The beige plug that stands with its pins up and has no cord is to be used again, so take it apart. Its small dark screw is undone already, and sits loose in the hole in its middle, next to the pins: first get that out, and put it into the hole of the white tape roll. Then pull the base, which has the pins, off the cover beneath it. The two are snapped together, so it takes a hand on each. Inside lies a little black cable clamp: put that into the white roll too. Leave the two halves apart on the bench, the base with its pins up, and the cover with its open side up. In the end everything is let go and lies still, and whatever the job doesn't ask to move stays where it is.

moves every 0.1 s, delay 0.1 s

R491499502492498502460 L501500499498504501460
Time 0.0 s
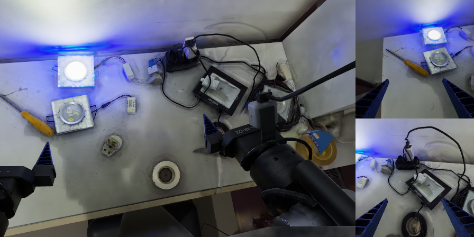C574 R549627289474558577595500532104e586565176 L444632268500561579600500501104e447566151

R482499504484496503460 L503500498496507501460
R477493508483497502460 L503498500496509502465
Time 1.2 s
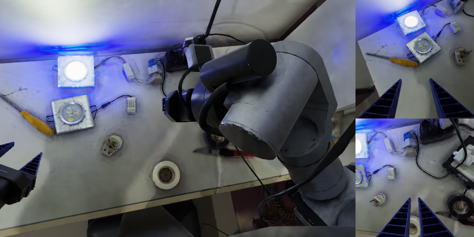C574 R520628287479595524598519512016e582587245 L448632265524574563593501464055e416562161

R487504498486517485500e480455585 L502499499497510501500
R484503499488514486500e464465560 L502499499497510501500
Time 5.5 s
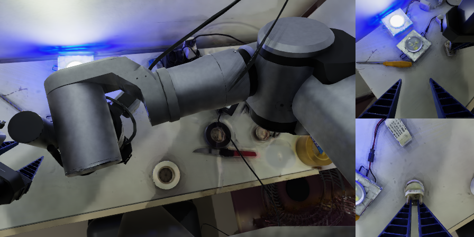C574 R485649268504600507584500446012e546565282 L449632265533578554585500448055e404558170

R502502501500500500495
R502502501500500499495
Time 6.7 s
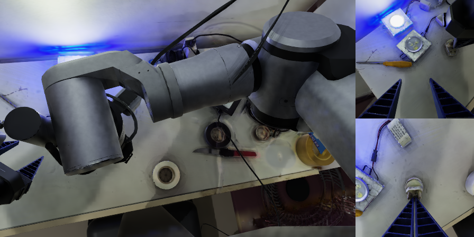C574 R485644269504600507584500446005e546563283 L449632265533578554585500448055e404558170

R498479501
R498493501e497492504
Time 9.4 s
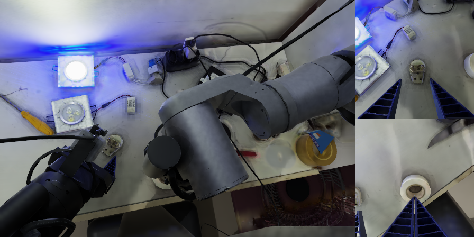C574 R518643253501600495584496446005e579561283 L484645267535575557585500447055e434580169

R503501498 L502502501
R501501498
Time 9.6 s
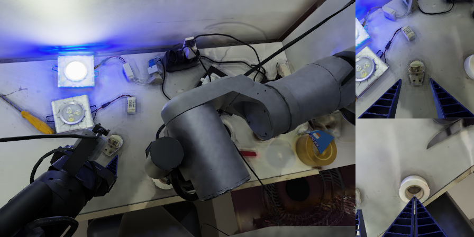C574 R518643253501600495584496446005e580561283 L484646267535575557585500447055e435581169

hold
hold
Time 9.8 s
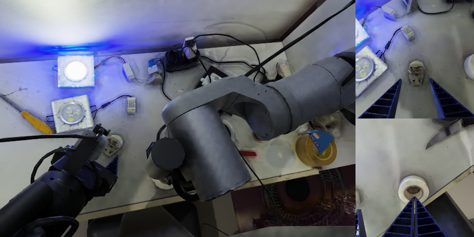C574 R519643253501600495584496446005e580562283 L484646267535575556585500447055e435581170

hold
R499507501 L503506505
R498515502 L507512509
R499515501 L508513509
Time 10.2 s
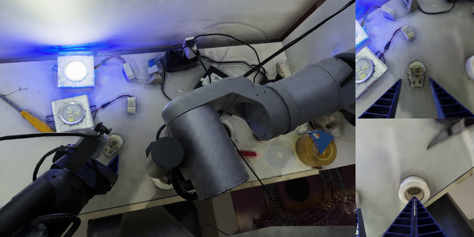C574 R518645253501600495584497446005e580562282 L485647268535575557585500447055e436582171

R500511500 L506511507
R500505500499500500514 L504509506
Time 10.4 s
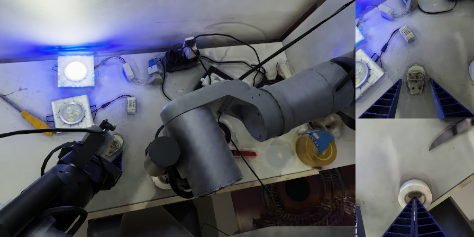C574 R518648253501600495584496446005e580563282 L487650270535575557585500447055e437584173

R499502499499499500507 L503507505
R499492499 L501503503500500500460
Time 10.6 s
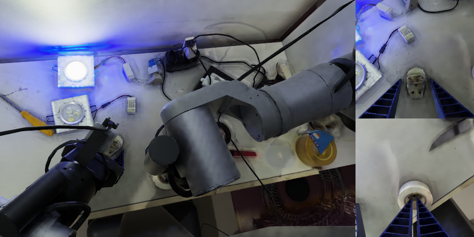C574 R518649253501600494584496446012e580563281 L487651271535575556585500447055e438585174

R499483500 L501501501500500500460
R490477508497500503525 L500500500500500499460
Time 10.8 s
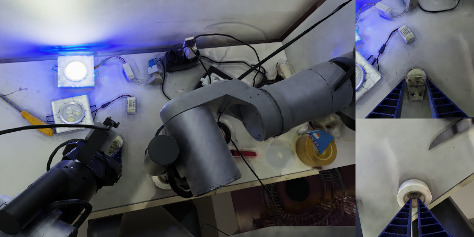C574 R518647253501600493584496447012e580563282 L488652272535575556585500447039e438585174

R481476515494500505525 L500500500500500500465
R483484515497500504514 L499500500500500500465
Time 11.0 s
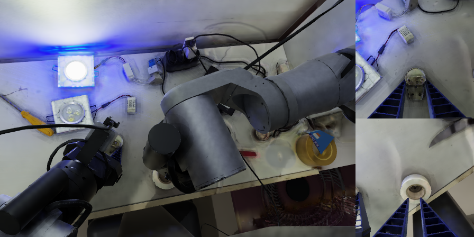C574 R516642254499599489585495447029e580560283 L488652272536574557585500447036e438585175

R481492517496500504500e497499501 L500500500500500500465e495500502
R475494518492499506500e495502500
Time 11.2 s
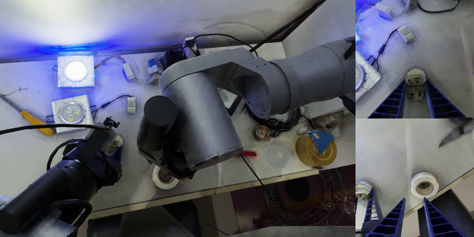C574 R513639257496599487585496448036e579559285 L488652272535575557585500447036e438585175

R472495521492501506500
R485498512496501503500
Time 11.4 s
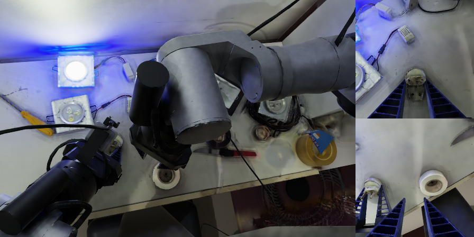C574 R507638260492598480586497449036e579559285 L488652272535575557585500447036e437585175

R494499505
hold
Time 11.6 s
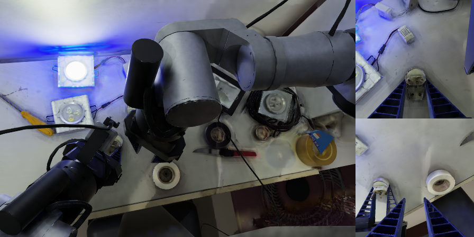C574 R505638263490597479585497448036e578559285 L488652272535575557585500447036e437585175

hold
R492499509496500504500
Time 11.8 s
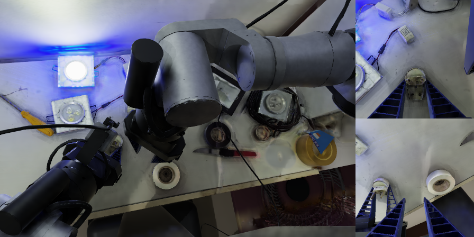C574 R505638263490597479585497448036e578559285 L488652272535575557585500447036e437585175

R485499518491499507500
R481501523490501508500
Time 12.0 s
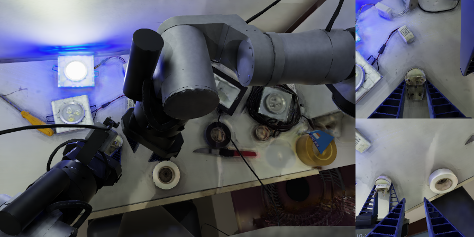C574 R503638264487596474586498450036e577559285 L488652272535575557585500447036e437585175

R479502519490501508500
R485502512493501506500
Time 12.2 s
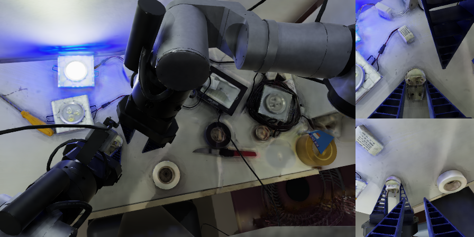C574 R499638268481592467587500450036e576560285 L488652272535575557585500447036e437585175

R487502509497502502500
R486502504
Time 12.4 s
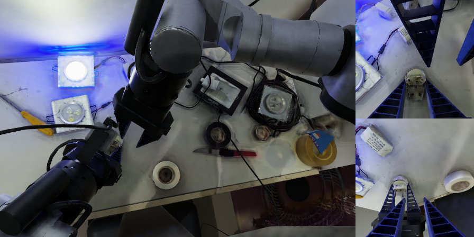C574 R496638271478590463586500449036e574561285 L488652272535575557585500447036e437585175

R486501503
R490501503
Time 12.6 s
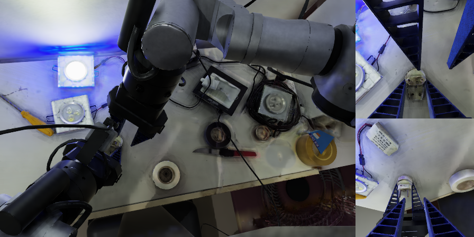C574 R493639271477590463586500449036e571561285 L488652272535575557585500447036e437585175

R492500503
R494500502
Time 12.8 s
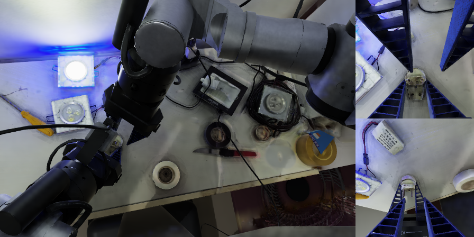C574 R491639272477590463586500449036e569561285 L488652272535575557585500447036e437585175

R495500501
R495500501
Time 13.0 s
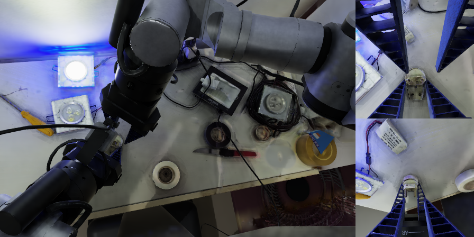C574 R490639273478590463586500449036e568561285 L488652272535575557585500447036e437585175

R494500501500499501500
R495500501
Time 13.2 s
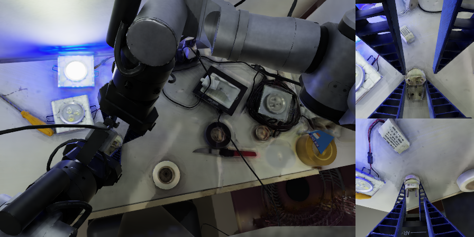C574 R489639273477590463586500449036e567562285 L488652272535575557585500447036e437585175

R496500501
R497500501
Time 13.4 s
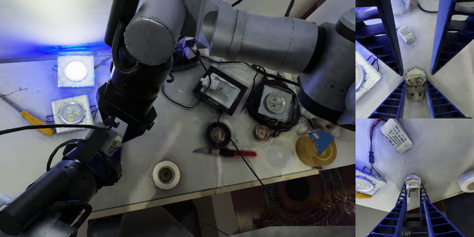C574 R488639273477590463586501449036e566562285 L488652272535575557585500447036e437585175

hold
hold
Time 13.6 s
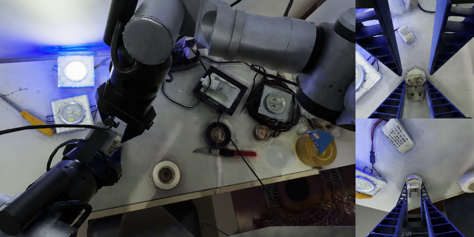C574 R488639273477590463586501449036e566562285 L488652272535575557585500447036e437585175

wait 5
R498506497499499500500
R497512495499498500500
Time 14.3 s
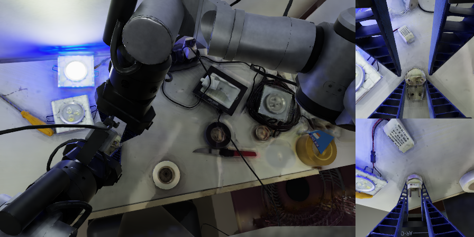C574 R487639273477590463586501450036e565562285 L488652272535574557585500447036e437585175

R498513494
R499512495
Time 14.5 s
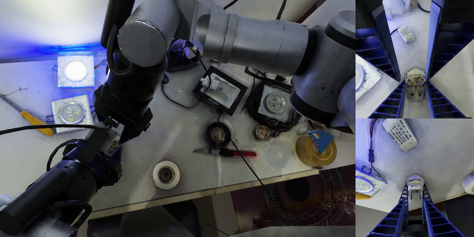C574 R486642272477590462587501451036e564563285 L488652272535574557585500447036e437585175

R500508496
R501506497
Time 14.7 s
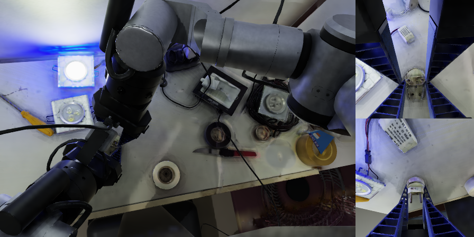C574 R486644271477590462587501451036e563564284 L488652272535574557585500447036e437585175

R501503499500500500463
R501502499500500500463
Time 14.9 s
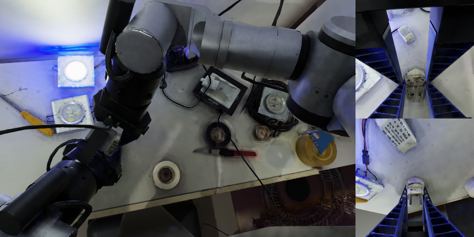C574 R486644271478590462587501451030e563564284 L488652272535575557585500447036e437585175

R501501500501500500477
R501501500501500500477
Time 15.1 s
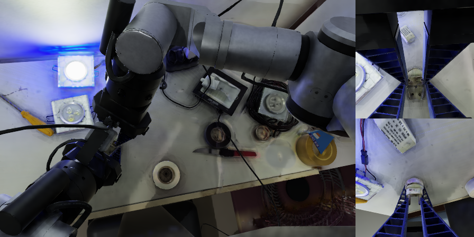C574 R486644271478590462587501451024e563564284 L488652272535575557585500447036e437585175

R501501500500500499477
R501500500
